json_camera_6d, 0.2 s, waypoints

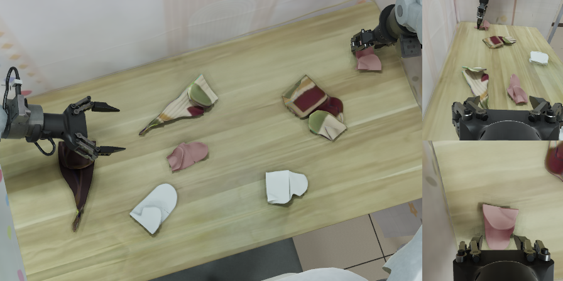R 372 -225 1273, -6 7 100, -99 15 -8, 59. L -193 -23 1111, 82 4 57, 20 92 -35, 89. Camera 1210, 0 -21 -98
{"right": {"position": [0.372, -0.225, 1.273], "rotation": [0.151, 0.987, -0.063, -0.986, 0.146, -0.075], "gripper": 0.059}, "left": {"position": [-0.193, -0.023, 1.111], "rotation": [0.536, -0.397, -0.746, 0.197, 0.917, -0.346], "gripper": 0.089}}

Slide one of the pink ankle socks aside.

{"right": {"position": [0.372, -0.225, 1.274], "rotation": [0.151, 0.987, -0.058, -0.986, 0.146, -0.085], "gripper": 0.054}, "left": {"position": [-0.193, -0.024, 1.111], "rotation": [0.538, -0.394, -0.745, 0.195, 0.918, -0.345], "gripper": 0.089}}
